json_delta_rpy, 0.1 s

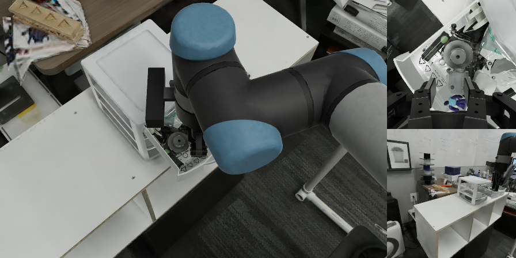R 530 -60 166, 0 0 -100, 76 -65 0, 36. Camera 316 141 785, 34 -30 -89, -65 -76 1

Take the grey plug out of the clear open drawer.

{"arm": {"position": {"x": 0.2, "y": 0.0, "z": -0.6}}}
